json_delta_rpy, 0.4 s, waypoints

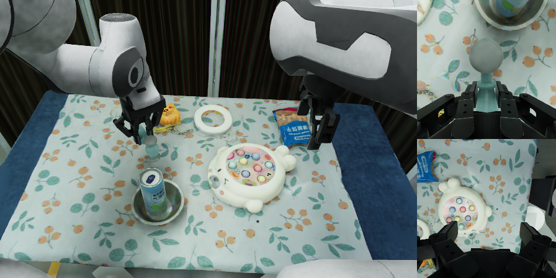R 328 -238 311, 0 1 -100, -100 -2 0, 85. L 472 130 113, -8 -4 -100, -56 83 1, 25. Camera -94 -39 752, 66 -1 -75, 1 -100 3

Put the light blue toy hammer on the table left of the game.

{"left": {"position": {"x": -1.4, "y": 100.0, "z": -40.0}, "rotation": {"roll": -0.6, "pitch": 0.6, "yaw": -0.3}, "grip": 0.00}}
